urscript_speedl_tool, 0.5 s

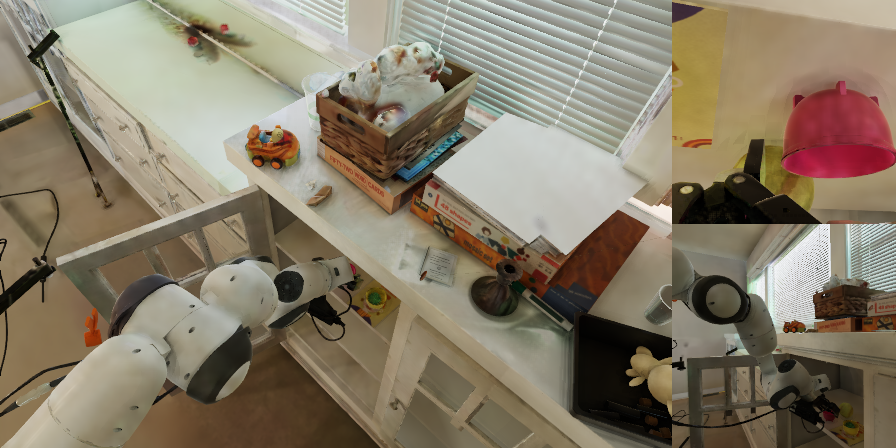R 30 1049 689, 40 70 59, -83 0 55, 77. Camera 1081, 0 77 63, 100 0 0

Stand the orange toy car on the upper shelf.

speedl(in_tool([0.012, 0.010, -0.114, -0.01, 0.02, -0.01]), a=5)
rq_move(28)
